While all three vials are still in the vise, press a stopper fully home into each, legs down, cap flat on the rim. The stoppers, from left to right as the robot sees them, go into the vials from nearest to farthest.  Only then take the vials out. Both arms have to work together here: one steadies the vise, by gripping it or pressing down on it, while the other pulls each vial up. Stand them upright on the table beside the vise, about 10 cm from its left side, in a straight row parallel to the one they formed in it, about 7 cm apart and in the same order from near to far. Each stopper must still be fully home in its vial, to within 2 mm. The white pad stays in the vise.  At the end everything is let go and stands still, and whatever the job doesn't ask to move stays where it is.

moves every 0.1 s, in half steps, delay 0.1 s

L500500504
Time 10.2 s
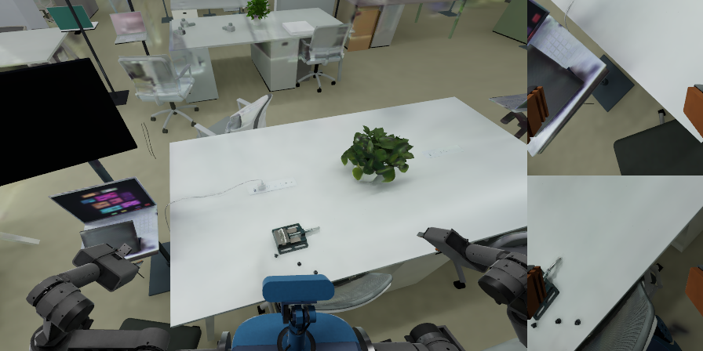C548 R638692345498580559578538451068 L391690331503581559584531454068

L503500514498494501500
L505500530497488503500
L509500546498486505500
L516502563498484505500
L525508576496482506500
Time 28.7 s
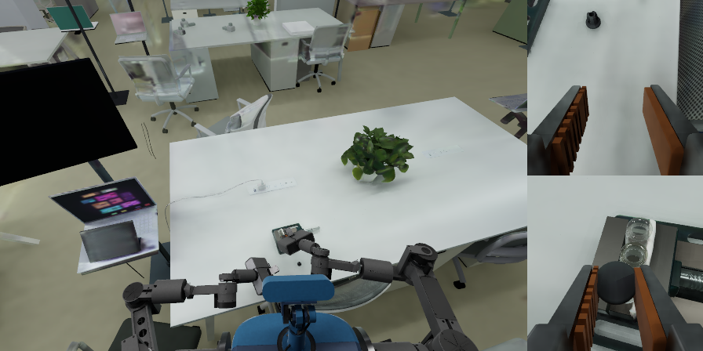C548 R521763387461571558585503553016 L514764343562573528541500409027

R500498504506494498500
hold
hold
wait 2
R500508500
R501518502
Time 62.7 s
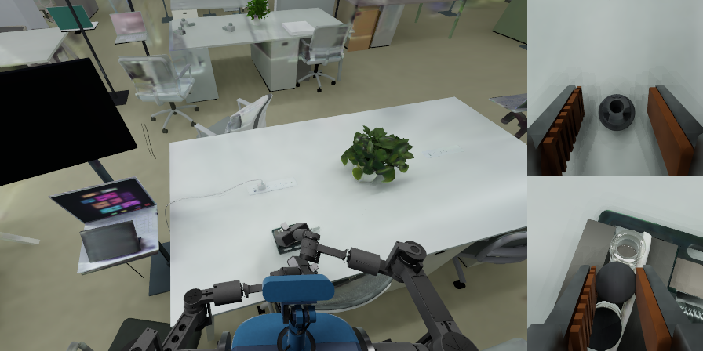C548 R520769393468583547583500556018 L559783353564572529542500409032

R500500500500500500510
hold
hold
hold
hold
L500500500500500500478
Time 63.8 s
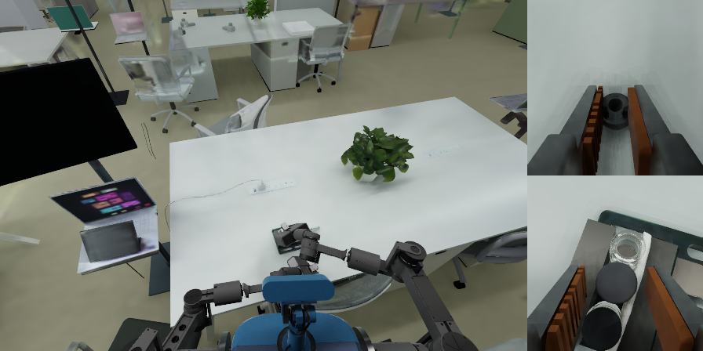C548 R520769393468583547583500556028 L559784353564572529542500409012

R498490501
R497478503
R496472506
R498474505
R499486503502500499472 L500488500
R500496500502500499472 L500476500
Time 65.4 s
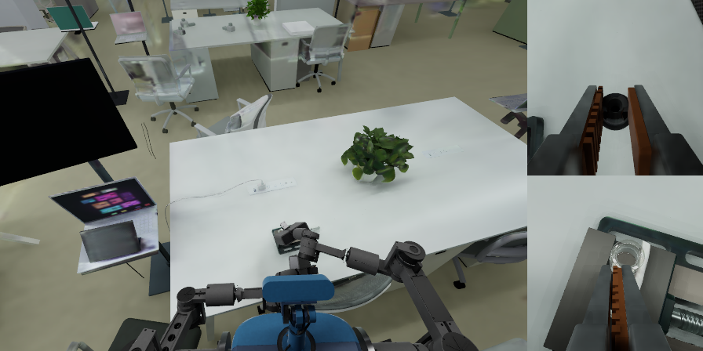C548 R519768394469582547583500556000 L555771353564565541508548412012

R500504500 L489480504530518512500
L488482502530518512500
R500490500 L488482502530518512500
R500478500 L488480502530518512500
R505476492492504501534 L491484504525514509500
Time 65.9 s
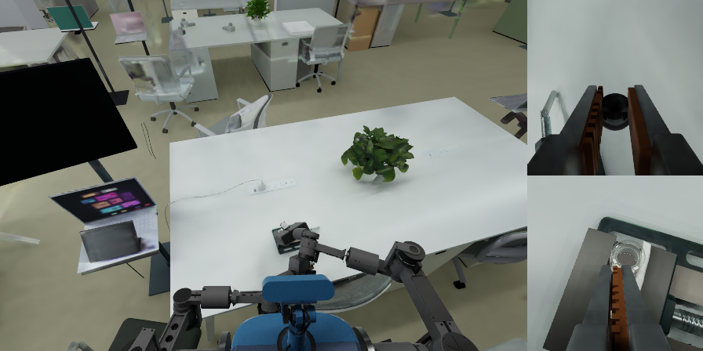C548 R519768394469582547583500555000 L552765354565559548486571431012

R511478485486506501534 L493486503523512508500
R512480482483506500515 L494486502521512509500
R507488491489504500500 L496492501512506504500
R507488491490504502500 L494494502512506504500
R509484484486504501500 L492490501518508508500
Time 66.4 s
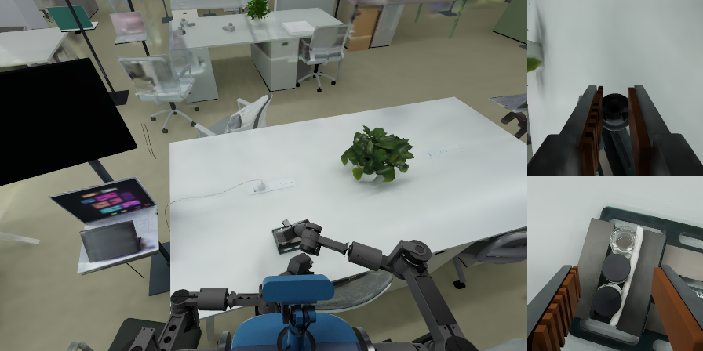C548 R521763390469587538586508551034 L550762355566555552474581448012

R511480483483506500500 L492488501521510509500
R507488491492504501500 L496494501510506505500
R506488489492502501500 L496494501510506505500
R511484483486504501500 L494490502518508508500
R512480482484506502500 L492490501521510509500
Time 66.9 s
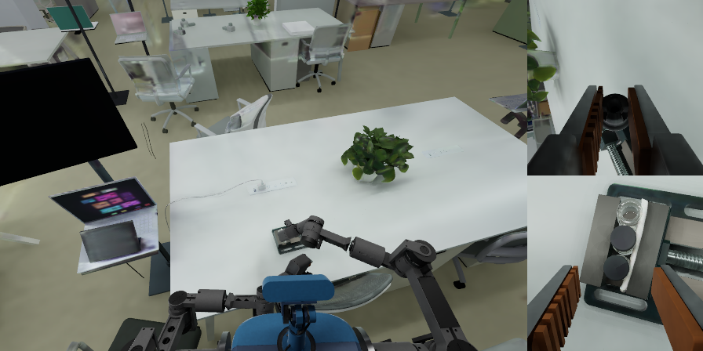C548 R524759386470591528588515546034 L549759355566551555465586463012

R507488491490504502500 L496494500512506504500
R507488491491502504500 L494496502512504504500
R511484483484502504500 L494492502518508508500
R513482484484504504500 L493490503521510509500
R507490491493502503500 L496494501513504506500
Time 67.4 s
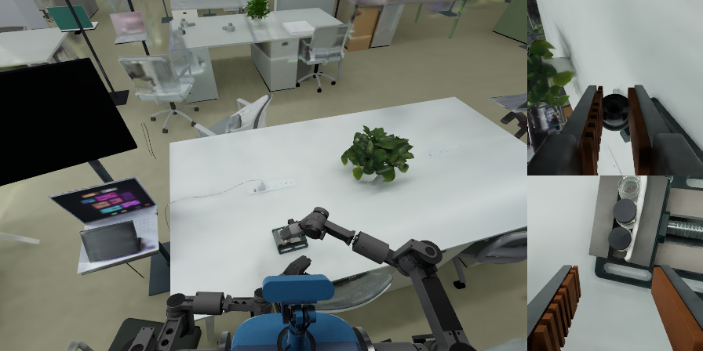C548 R526756383468593518588522541034 L548757355567547558457588478012

R506488489491502504500 L496496500513504506500
R509484484485502506500 L494492500518508508500
R513480484483504507500 L493492503521508509500
R509488490491502504500 L496496501510504505500
R507488491493500505500 L496494500510504505500
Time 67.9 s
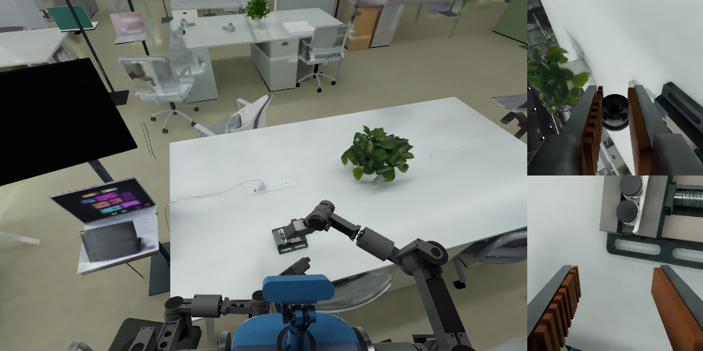C548 R529752379464593508588530536034 L546756355567542561450587494012

R509484486488502507500 L494488500518508508500
R513480484484504508500 L492488501521510509500
R507488491491502505500 L494494502513504506500
R510484487488500509500 L494490502516504507500
R517476476482500514500 L492480501527510513500
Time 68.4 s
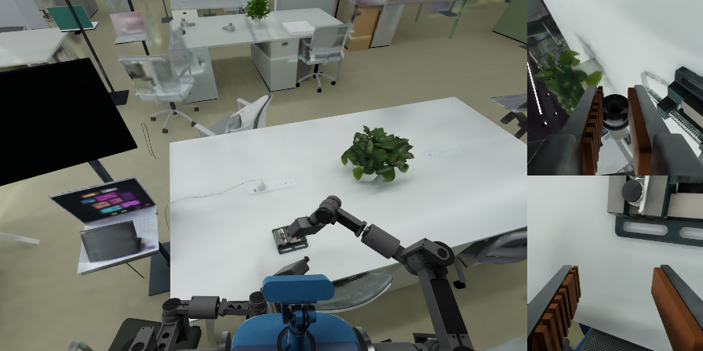C548 R531748374458591498586541532034 L545753355568537563444582512012

R518470474479502517500 L490474502532512515500
R518470474479500519500 L488472502533510513500
R518470476480500521500 L488470502533508513500
R520470475482500520500 L488470502532508515500
R520470473483498522500 L490468502532508515500
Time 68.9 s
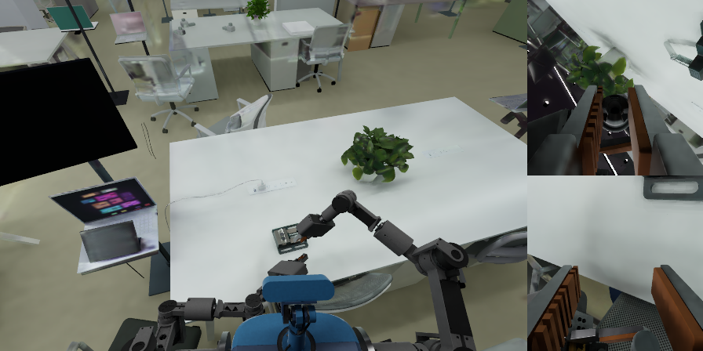C548 R535740368443580482577560522034 L542745355570528566436565540012

R518472476483498524500 L490468502531508514500
R518472476484498525500 L488468502531508514500
R518470474484498525500 L488468502534508515500
R512484487490498513500 L494482502518506508500
R506496498 L498496501
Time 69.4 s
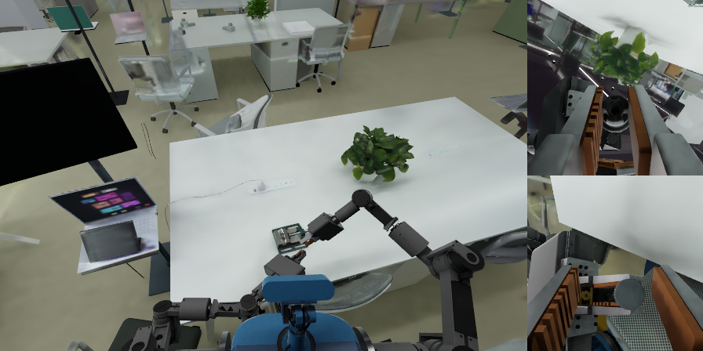C548 R539733362429565471563576515034 L540738356572519567433545559012

hold
hold
hold
L503492507
L506484515
L507482519
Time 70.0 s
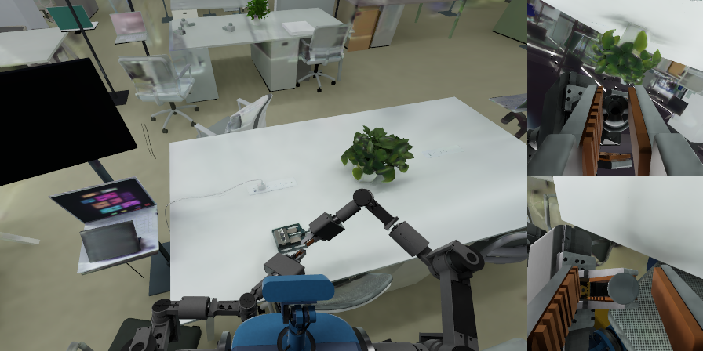C548 R540733361429564471563576515034 L540736357572518567433544560012

L507484517
L505486513
L504490509
L502496506
hold
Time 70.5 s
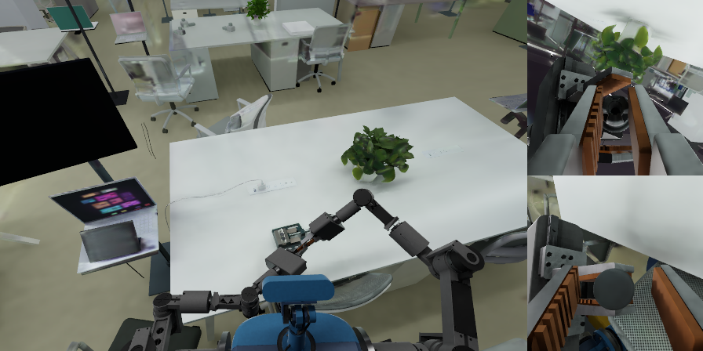C548 R540733361429564471563576515034 L541733360572518567433544560012

hold
hold
R500500500500500500478
R500500500500500500478
R500500500500500500492
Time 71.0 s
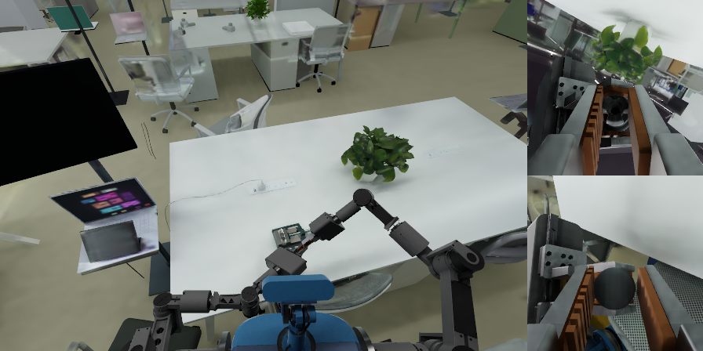C548 R540733361429564471563576515019 L541733360572518567433544560012

R500500500500500500494
R500500500500500500495
R500500500500500500495
R500500500500500500505
hold
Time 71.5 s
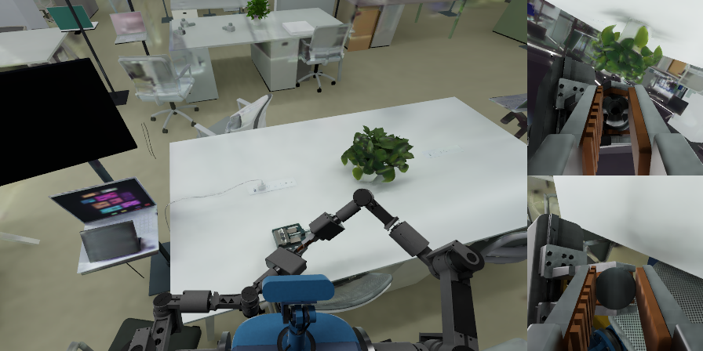C548 R540733361429564471563576515018 L541733360572518567433544560012

hold
hold
L500498500500500500531
L500500500500500500531
L500500500500500500510
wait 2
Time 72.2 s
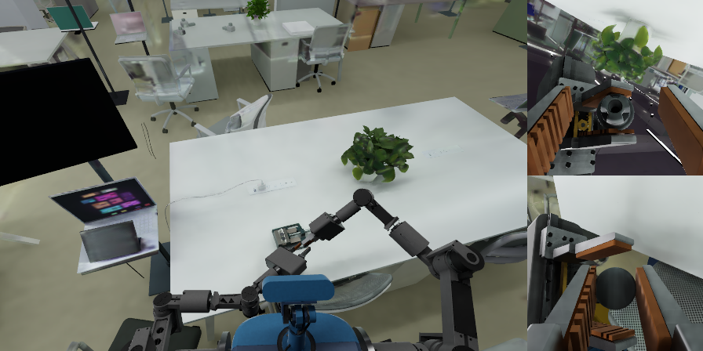C548 R540733361429564471563576515018 L541733360572518567433544560043

hold
L493492492
L484484487
L480480488497498497500
L479480491494494496500
L479480495486490492500
L476478499478488487500
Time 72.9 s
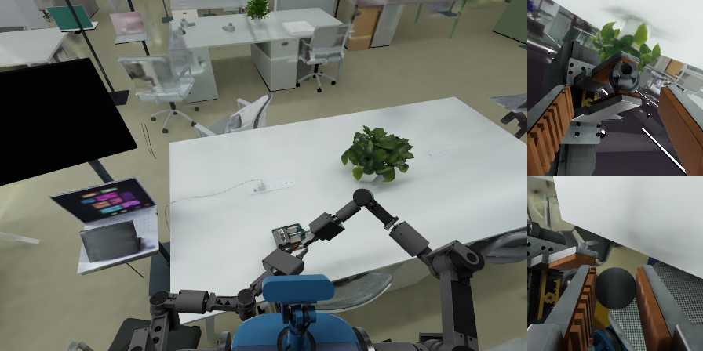C548 R540733361429564471563576515018 L538728357571519568433549556043

L475478503475486486500
L475480503475484484500
L475480503475484484500
L475480503475484484500
L475478503473484485500
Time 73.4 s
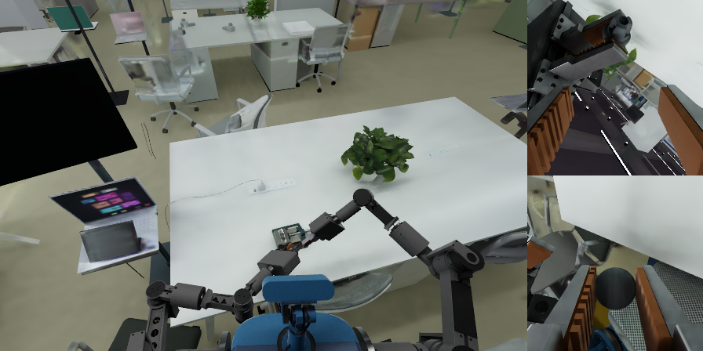C548 R540733361429564471563576515018 L530722358563527572436572529043

L475478503473484485500
L474478504475484484500
L474478504475484484500
L484486504486490492500
L496496501
